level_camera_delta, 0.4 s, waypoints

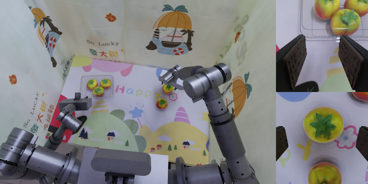R 211 1076 526, 3 98 21, 91 6 -41, 78. L -308 1046 418, 5 81 59, 100 -7 1, 36. Camera 1180, 1 91 41, 100 -1 0

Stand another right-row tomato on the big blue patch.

R504566511499509495500 L500500500500500500499
